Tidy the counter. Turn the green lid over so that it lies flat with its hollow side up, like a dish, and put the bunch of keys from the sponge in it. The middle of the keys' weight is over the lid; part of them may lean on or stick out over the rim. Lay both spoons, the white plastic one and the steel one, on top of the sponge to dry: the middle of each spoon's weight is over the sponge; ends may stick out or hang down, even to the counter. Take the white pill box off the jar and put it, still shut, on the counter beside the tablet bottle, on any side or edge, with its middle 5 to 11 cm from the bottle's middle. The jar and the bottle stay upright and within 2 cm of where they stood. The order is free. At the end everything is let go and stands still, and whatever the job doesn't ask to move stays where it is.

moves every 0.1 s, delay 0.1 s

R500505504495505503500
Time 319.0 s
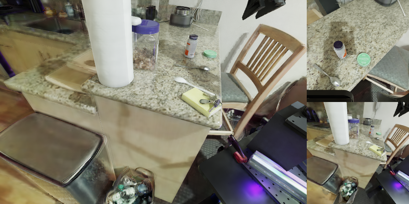C542 R590529405467568565589499546074

R499509509491509506500
R499519518481518511500
R499531522473524515500
R497537524468528519500
R495535523467530521500
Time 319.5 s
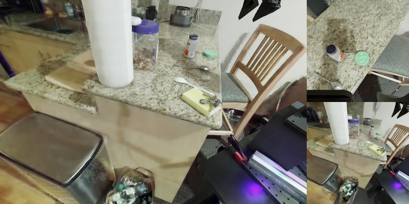C542 R591535412472577557596517523074

R492531523468531523500
R491530523468531523500
R491531522467532523500
R491532523467532523500
R491532523467532523500
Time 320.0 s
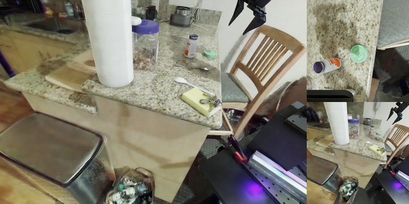C542 R590545422471588538589540478074

R491531523466532523500
R492530523466532523500
R492530523466533523500
R492530523466533523500
R491530523465533523500
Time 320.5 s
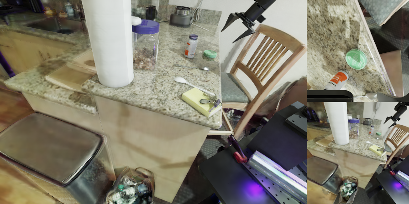C542 R589557434457589517554540426074

R492529523465533523500
R493529523465532523500
R494524518470527519500
R495519513475521516500
R496511507483513510500
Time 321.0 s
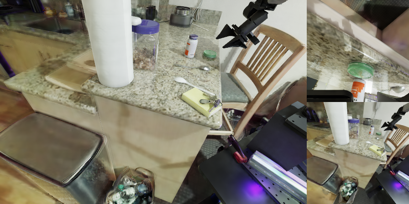C542 R587566442441581506518520404074

R497507504490508507500
R499507501493505504500
R501509499494503502500
R501510499495502502500
R502511499495501501500
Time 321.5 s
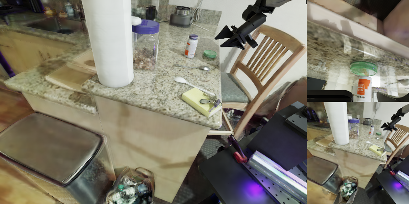C542 R586566444437577505509513401074

R502511499496501501500
R502509499497501500500
R501504498
R500502498
R500502498
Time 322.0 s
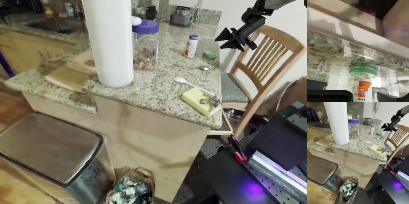C542 R586568444436577503507511401074

R500502498
R500502498
R500502498
R500502498
R500502498
R500502498
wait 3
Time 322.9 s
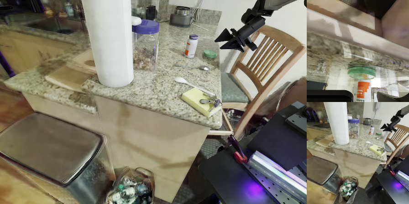C542 R586569443436577503507509401074

hold
R499507499498500500500
R499514498496500500500
R498525497493500500500
R497534496491500500500
R493530496492500500500
R489519498495500500500
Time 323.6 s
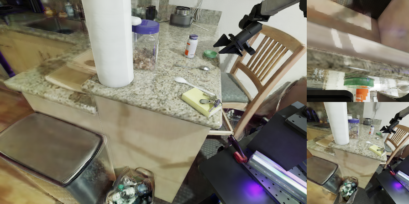C542 R586576442436577497507503400074

R485507500
R481502499
R478501497
R478502495
R485501496
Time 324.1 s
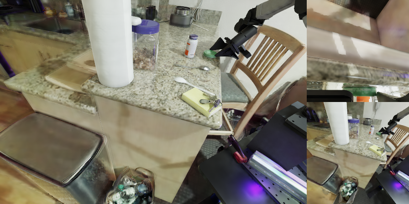C542 R582579442436577497506501400074

R491500497
R495499499
R495499499
R495499499
R496499499
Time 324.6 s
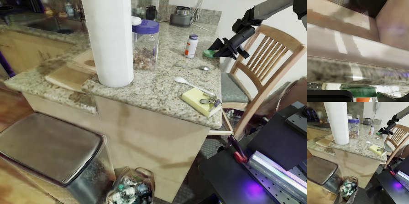C542 R580580442436577496506500400074

R496499499
R498499499
hold
hold
hold
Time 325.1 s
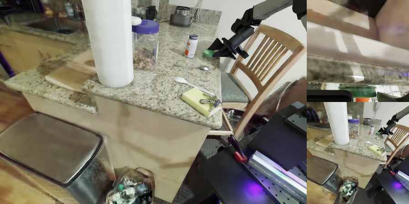C542 R579580441436577495507500400074

R500499500500500500495
R500499500500500500495
R500499501500500500490
R500499501500500500495
R500499501501500500490
R500499501501500500495
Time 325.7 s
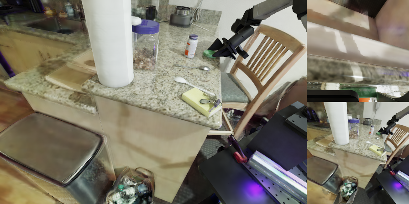C542 R579580441436577495507500400069

R500499500500500500495
R500499500500500500495
R500500501500500500505
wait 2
R500491502503500500509
R500483503505500501500
R499472505510498499500
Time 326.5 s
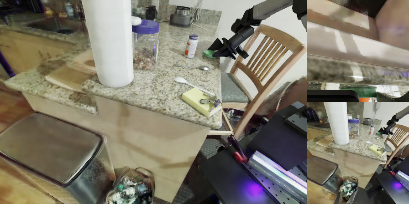C542 R579580441436577495507500400069

R499462507515497498500
R499463507524491492500
R499471506531486486500
R501485501534483481500
R503496498535482477500
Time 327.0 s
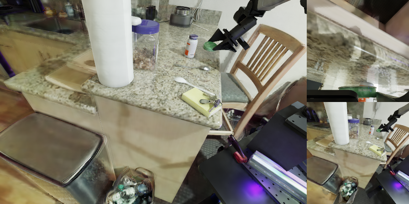C542 R577570445441580509515522404069

R506501497535481475500
R508499498535481473500
R509497500536482473500
R510495501536482473500
R510495500536482473500
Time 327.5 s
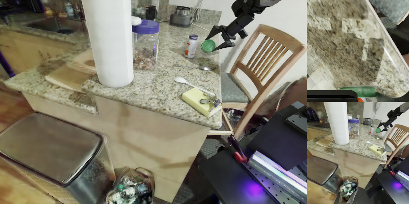C542 R576571445458583535547554430069

R511497499535482472500
R511497499535483472500
R512497499535483472500
R512496499535484471500
R512496498534484471500
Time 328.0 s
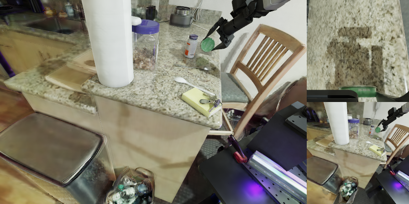C542 R575571446467569565575560474069

R512496498534484471500
R512497498534484471500
R511497497534484471500
R510498496533484470500
R509499496532485471500
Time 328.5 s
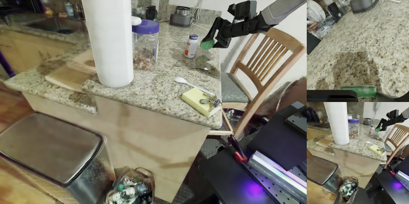C542 R575569447466541585591537519069

R508502496531485471500
R508517495520490476500
R508534494509494481500
R506538491502496487500
R505531491500498492500
